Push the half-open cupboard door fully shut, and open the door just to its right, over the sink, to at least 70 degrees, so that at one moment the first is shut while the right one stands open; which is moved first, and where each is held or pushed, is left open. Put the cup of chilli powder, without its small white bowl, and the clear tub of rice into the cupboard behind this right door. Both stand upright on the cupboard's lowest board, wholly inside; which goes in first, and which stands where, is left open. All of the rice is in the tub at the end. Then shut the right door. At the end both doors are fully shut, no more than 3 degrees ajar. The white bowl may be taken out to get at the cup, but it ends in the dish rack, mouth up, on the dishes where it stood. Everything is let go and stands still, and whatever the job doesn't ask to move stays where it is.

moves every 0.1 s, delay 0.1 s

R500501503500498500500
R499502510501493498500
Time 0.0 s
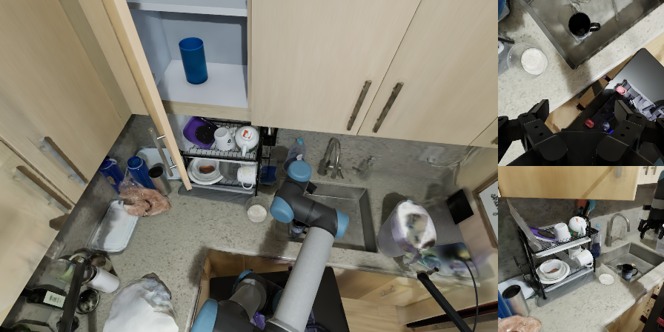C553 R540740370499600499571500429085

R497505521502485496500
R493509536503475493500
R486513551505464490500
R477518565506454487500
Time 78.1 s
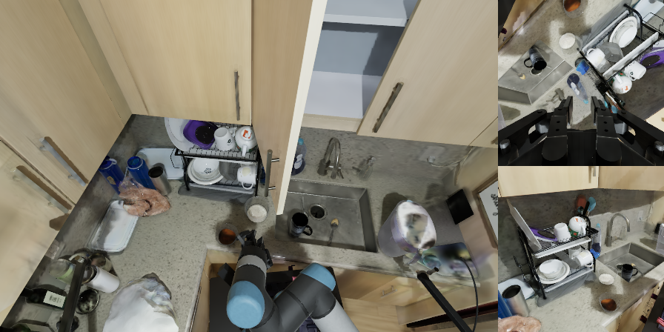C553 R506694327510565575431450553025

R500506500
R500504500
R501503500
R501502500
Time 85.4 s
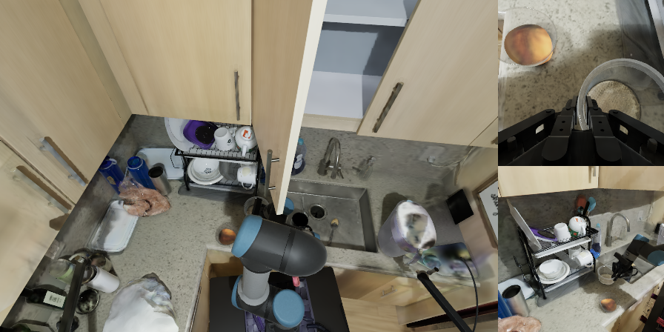C553 R506807394456588520523490597010

R499496477
R500497482
R500497482
R500498481
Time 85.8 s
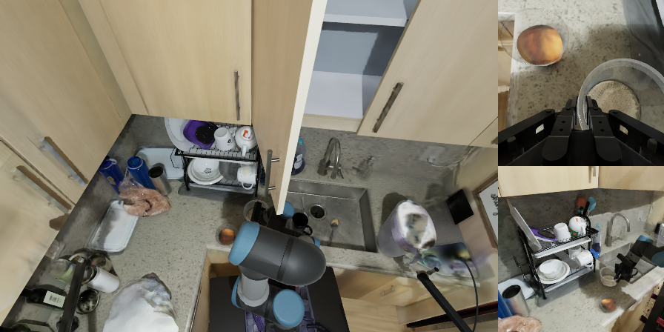C553 R506807389456588519523490597010

R500498479
R499497478
R499497477
R500497482
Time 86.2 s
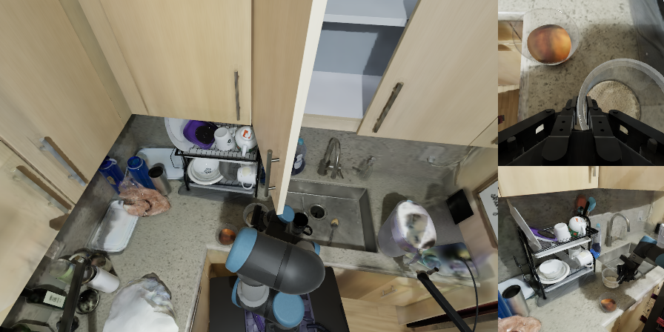C553 R506806384456588519523490597010

R500501484
R500505486
R500506490
R501506493
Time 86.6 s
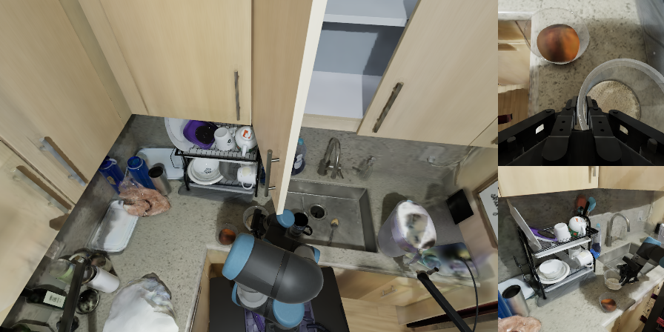C553 R505807380456588519523490597010

R501505496
R501504498
R501503499
R501502500501500500515
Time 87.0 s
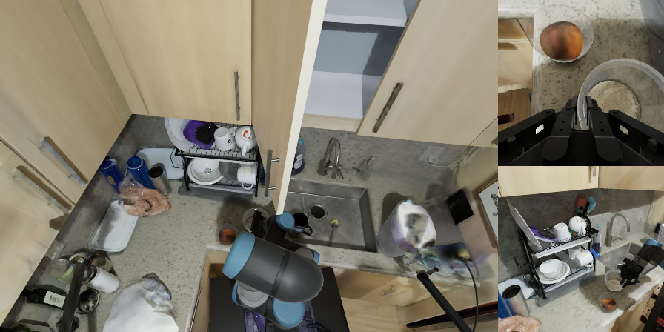C553 R505808378456588519523490597010

R501501500500500500515
R502501500500500500515
R502501500500501500515
R502501500500501500513
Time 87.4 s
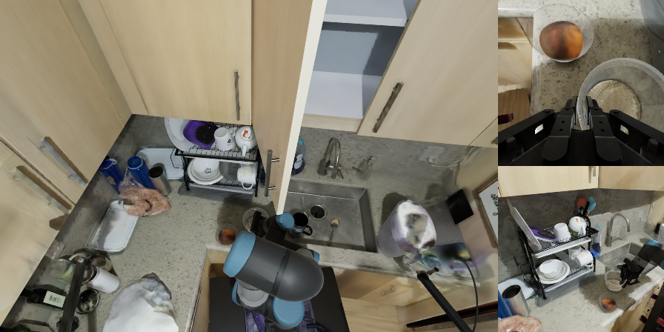C553 R505808378456588520523490597019

hold
hold
hold
hold
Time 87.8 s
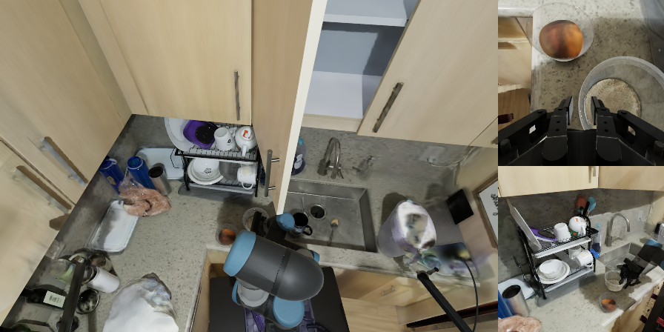C553 R506809378457588520523490597025

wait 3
R499499500501499506500
R498499500503498512500
R498499500505498517500
R497499500506497521500
R498498500506497523500
R498498501506497524500
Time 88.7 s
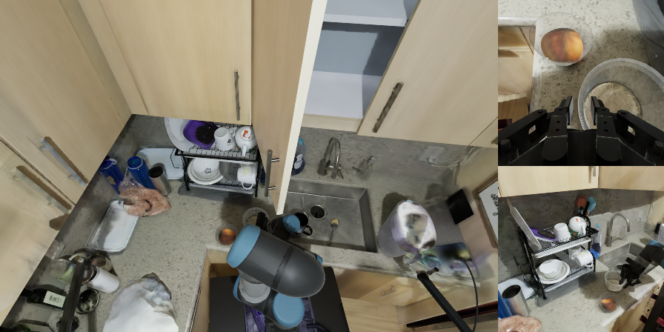C553 R505808378446581522523490597025

R498498501505498518500
R499498501504499513500
R499499501503500507475
R500499501501500504475
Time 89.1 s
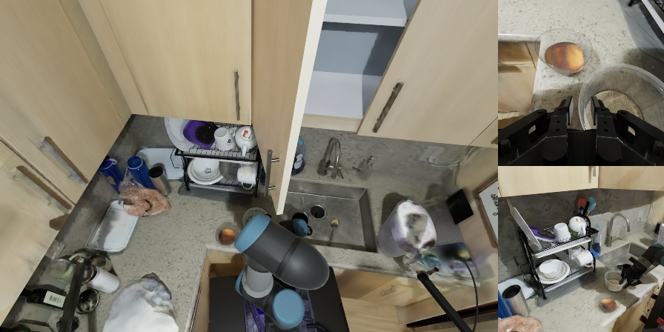C553 R505808378433571523523490597025

R499500500501500502475
hold
R499500500500500500483
R500500500500500500489
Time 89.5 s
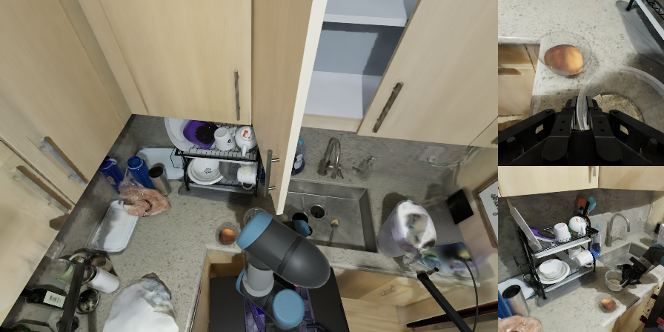C553 R505808378432569524523490597011

R500500500500500500489
R500500500500500500489
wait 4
R500497500
R500494500
R500488500
R500483500
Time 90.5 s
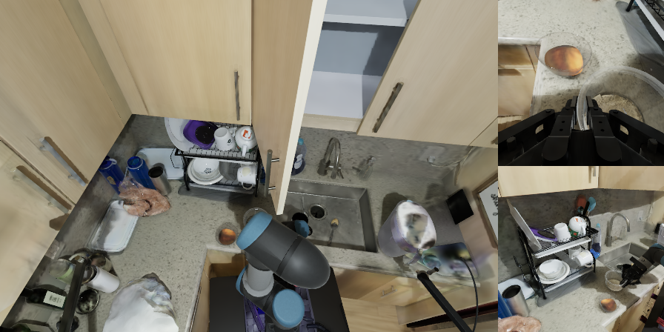C553 R505808378431569524523490597011

R501478501
R501476501
R501475502
R502481502
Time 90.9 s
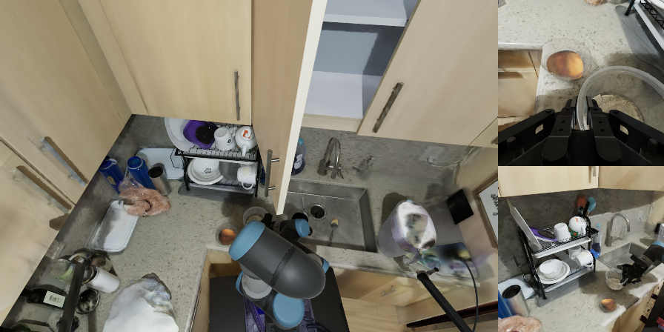C553 R505803378431569524523490597011

R502486502
R502491502
R502495502
R502497502
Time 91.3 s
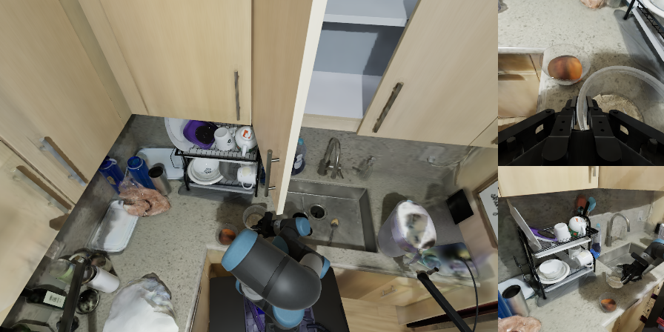C553 R505800378431569524523490597011

R502498502
R502498502
R501499502
hold
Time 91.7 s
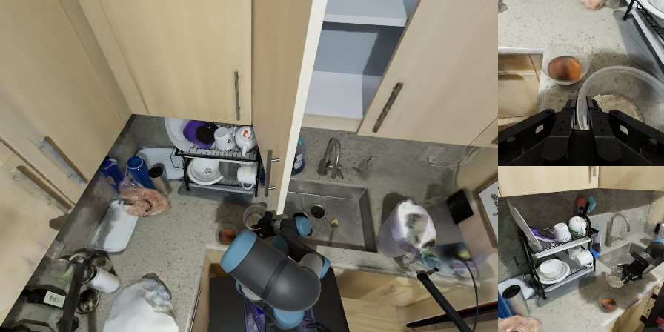C553 R505799378431569524523490597011

hold
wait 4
R503498502
R512490510499503500490
R527477522499506499490
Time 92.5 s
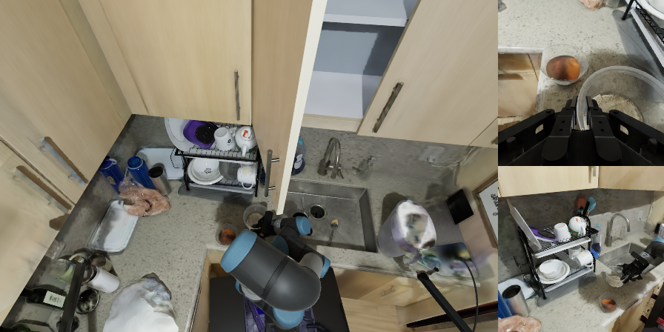C553 R505799379432569524523489597011

R546460535499511499490
R565440546499516499490
R582417553499521499490
R568429542499517499490
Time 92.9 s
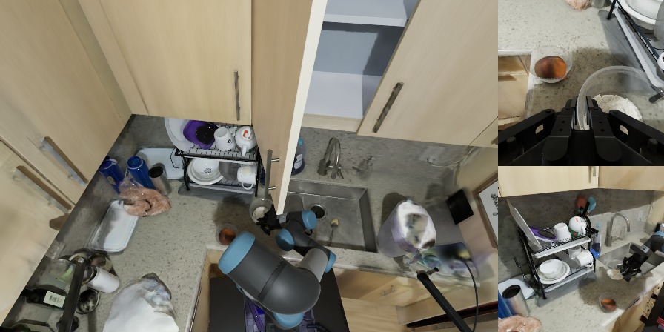C553 R514791386434570529531490595011

R577411541499520499490
R584392535499523499490
R567409526500519499490
R574387520500523499490
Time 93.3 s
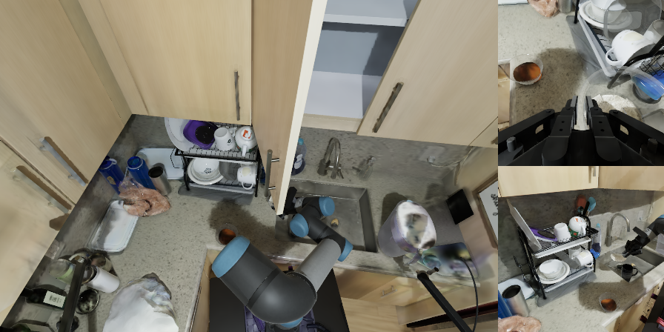C553 R532771398441571538546490588011

R553413512500517499490
R559389505500521500490
R559366496500525500490
R547388494500521500490
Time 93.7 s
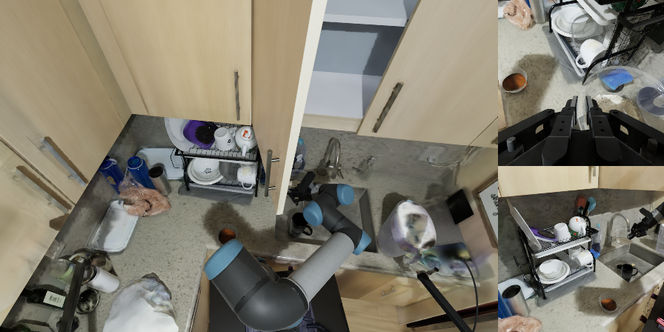C553 R548747402448571548560490580011

R543368484500524500490
R528402485501518500490
R522384475501522500490
R513370465501524500490
